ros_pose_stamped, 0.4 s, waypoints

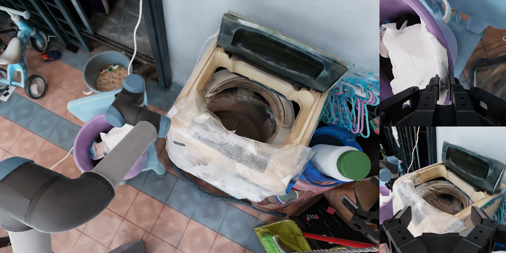R 443 -364 1077, 71 57 -41, 63 -78 0, 85. L 654 347 623, -19 16 -97, 74 -62 -25, 12. Camera 326 27 1666, 32 6 -95, 18 -98 0
right_pose: {position: {x: 0.4433, y: -0.3637, z: 1.0768}, orientation: {x: -0.791, y: -0.280, z: -0.514, w: 0.179}}
right_gripper: {position: 0.0849}
left_pose: {position: {x: 0.6535, y: 0.3474, z: 0.6230}, orientation: {x: -0.899, y: -0.420, z: 0.052, w: 0.116}}
left_gripper: {position: 0.0122}

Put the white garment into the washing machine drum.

right_pose: {position: {x: 0.4432, y: -0.3635, z: 1.0768}, orientation: {x: -0.791, y: -0.280, z: -0.514, w: 0.178}}
left_pose: {position: {x: 0.6332, y: 0.3646, z: 0.7828}, orientation: {x: -0.885, y: -0.460, z: 0.033, w: 0.066}}
left_gripper: {position: 0.0000}
